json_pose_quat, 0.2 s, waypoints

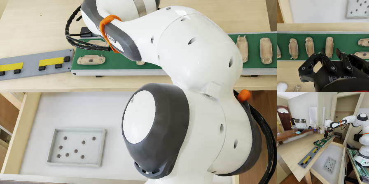R 585 -170 84, -1 -1 -100, 28 96 -1, 48. Camera -48 -193 848, 52 6 -85, -17 -97 -17
{"arm": {"position": [0.585, -0.170, 0.084], "rotation": [0.002, -0.144, -0.990, 0.003], "gripper": 0.048}}

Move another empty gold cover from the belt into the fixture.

{"arm": {"position": [0.585, -0.170, 0.060], "rotation": [0.000, -0.141, -0.990, -0.002], "gripper": 0.047}}
